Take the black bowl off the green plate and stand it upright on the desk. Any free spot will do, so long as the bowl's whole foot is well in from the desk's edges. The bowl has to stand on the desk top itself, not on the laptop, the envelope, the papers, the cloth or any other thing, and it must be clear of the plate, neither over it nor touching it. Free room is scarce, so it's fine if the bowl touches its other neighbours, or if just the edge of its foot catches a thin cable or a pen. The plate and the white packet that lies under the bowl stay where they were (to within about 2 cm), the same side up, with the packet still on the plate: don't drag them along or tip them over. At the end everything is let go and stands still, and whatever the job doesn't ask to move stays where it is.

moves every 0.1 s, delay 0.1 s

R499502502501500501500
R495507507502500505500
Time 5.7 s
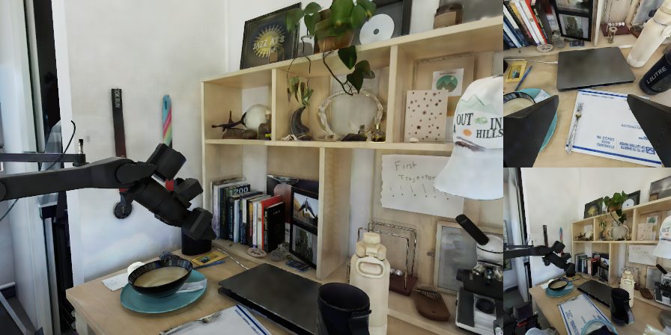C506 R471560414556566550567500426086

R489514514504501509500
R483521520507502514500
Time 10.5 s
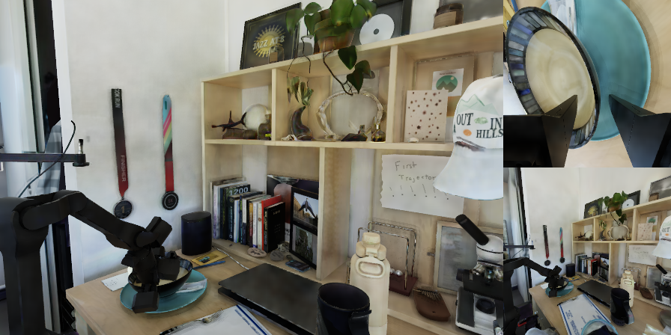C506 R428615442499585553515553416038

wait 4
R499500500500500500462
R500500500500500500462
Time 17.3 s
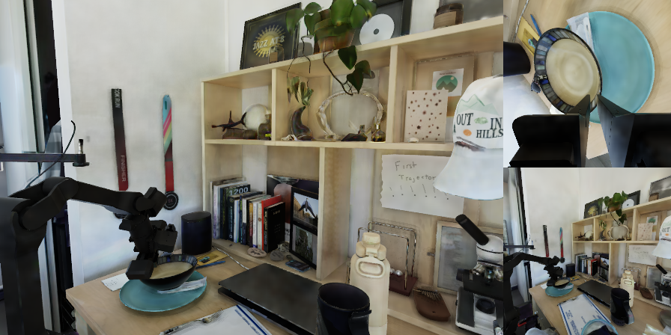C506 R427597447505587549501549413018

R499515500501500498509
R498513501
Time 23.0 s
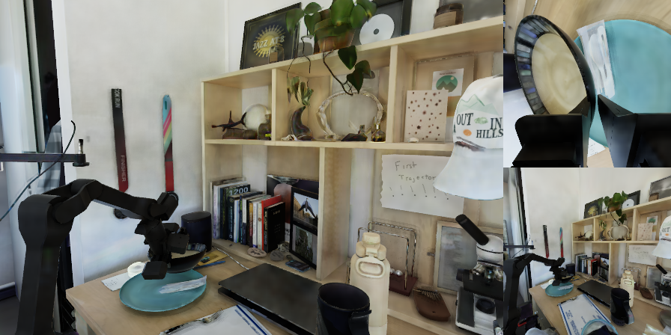C506 R436602461509586550497550414005

R548506535501509503495
R551510532501509503495
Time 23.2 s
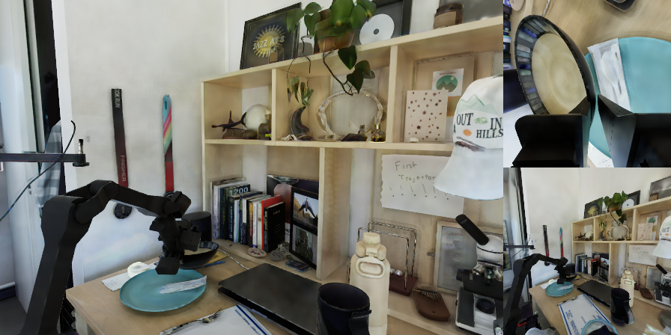C506 R444603468511586550490551414005

R551511527501509502495
R547513522501508502495
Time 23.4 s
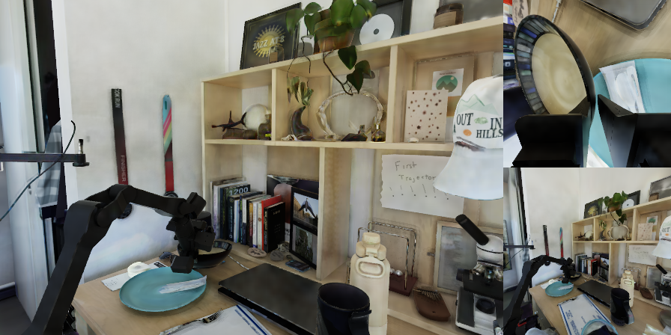C506 R455606474513586550484551416005

R540514516501507502495
R530511511501505502495
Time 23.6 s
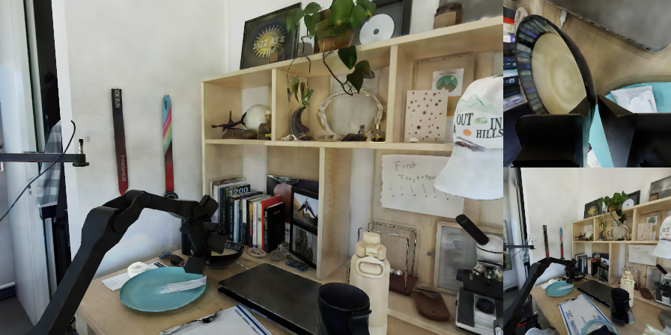C506 R464609479514586549478551417005

R519507506501503501495
R507503503
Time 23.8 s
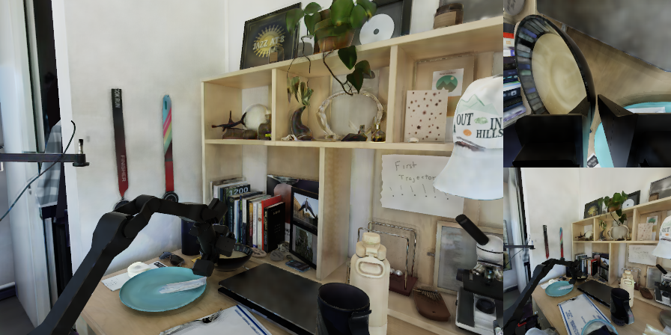C506 R469611480515586549475551418005

hold
hold
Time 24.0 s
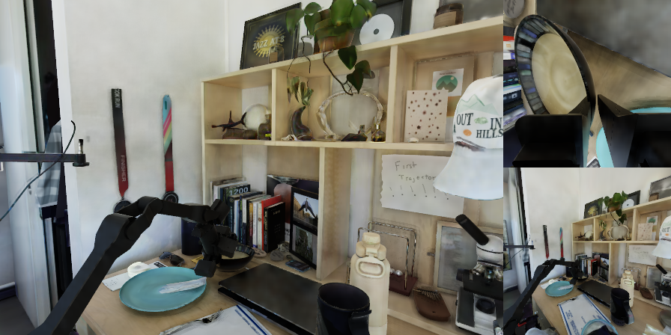C506 R470612481515586549474552418005

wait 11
R500502499
R499505500
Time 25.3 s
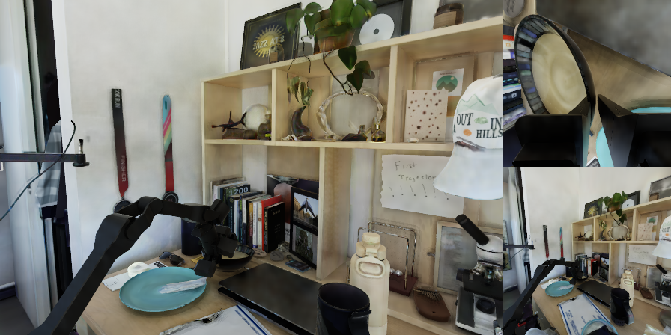C506 R470612481515586549474552418005

R501507499
R501505499
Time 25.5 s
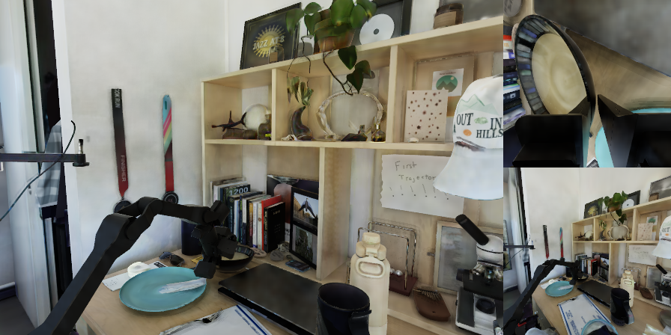C506 R470613481515586549474552418005

R500505499
R501506499
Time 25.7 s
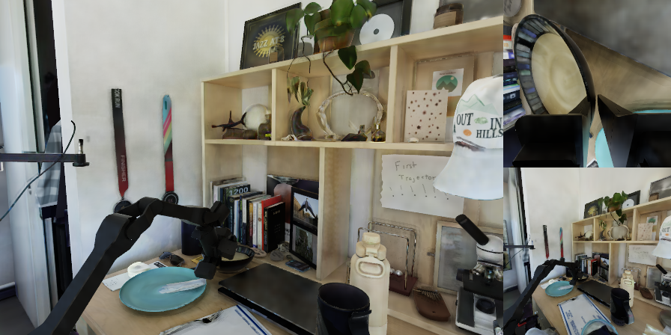C506 R470614481515585550474552418005

R500506500
R500506499
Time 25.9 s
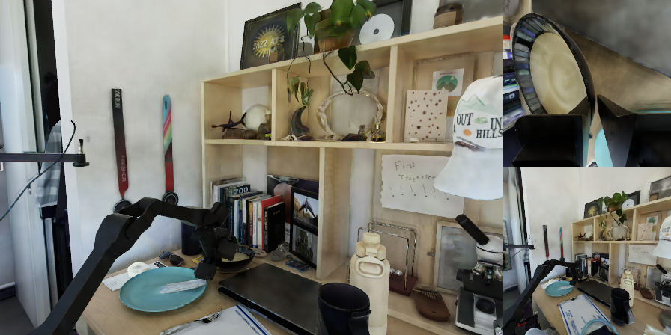C506 R470614481515585550474552419005

R499507499
R500507499
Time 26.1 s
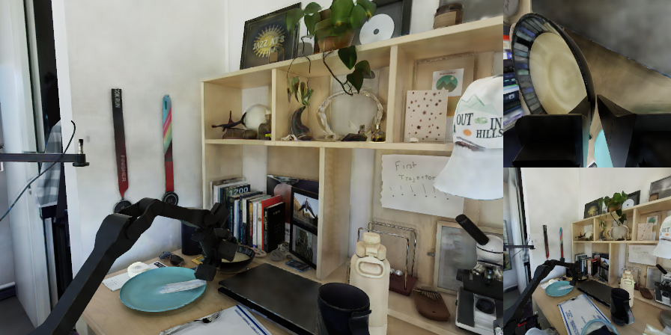C506 R470615481515585550474552419005

R500507499
R500507499
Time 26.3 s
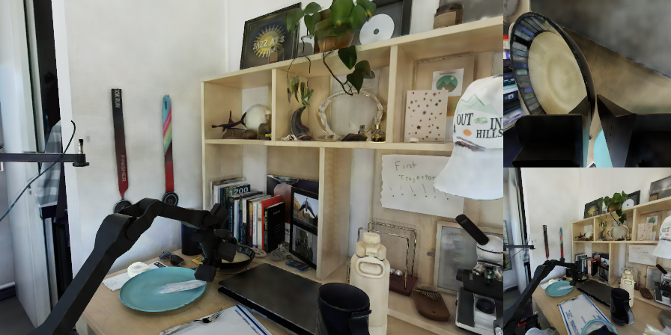C506 R470615481515585550475553419005

R499508499
R499508499
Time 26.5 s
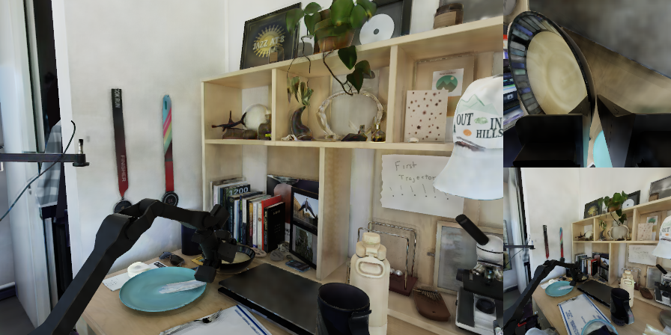C506 R470616481515585550475553419005

R499506499
R500504499
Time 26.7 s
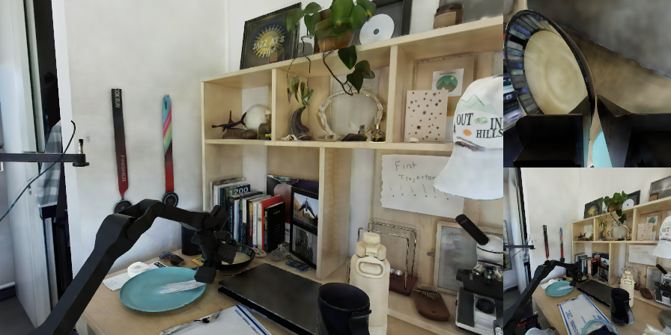C506 R470617481515585551475553419005

R500504498
R500504498
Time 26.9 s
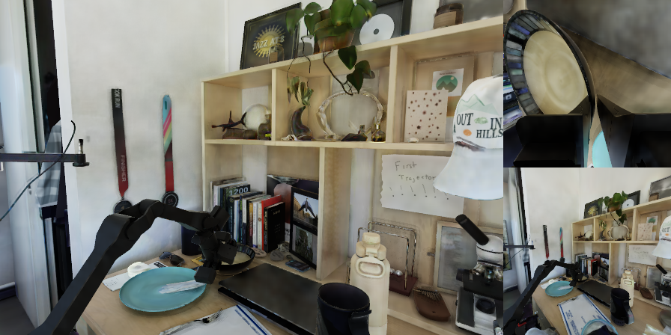C506 R470617481515585551475553419005

R501503499
R501503499
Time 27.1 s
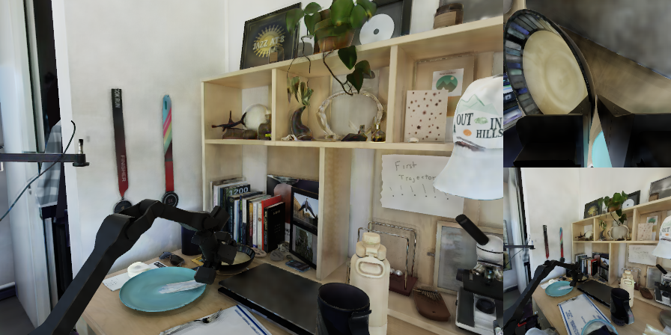C506 R470617481515585550475553419005

R500503499
R500502499
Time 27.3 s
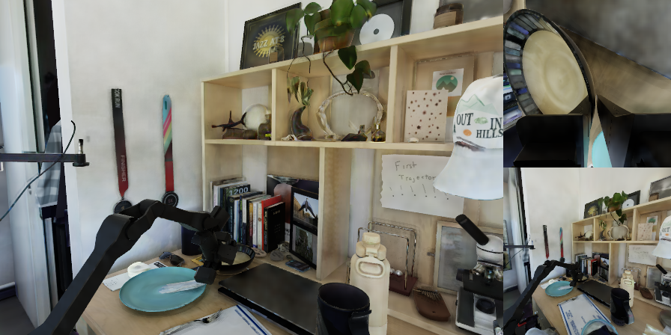C506 R470617481515585550475553419005

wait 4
R500500499500500500534
R500500499500500500534
R500500498499500500528
